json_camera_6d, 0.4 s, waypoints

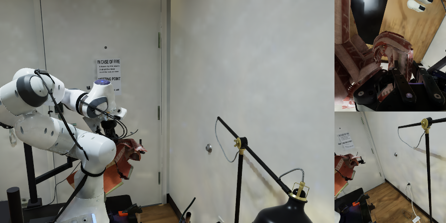R -268 159 1600, 2 83 56, -52 -47 71, 31. Camera 850, 0 -96 -26
{"arm": {"position": [-0.268, 0.159, 1.600], "rotation": [-0.851, 0.310, -0.423, -0.524, -0.467, 0.712], "gripper": 0.031}}

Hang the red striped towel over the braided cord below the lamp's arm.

{"arm": {"position": [-0.238, 0.081, 1.577], "rotation": [-0.882, 0.404, -0.241, -0.428, -0.476, 0.768], "gripper": 0.000}}
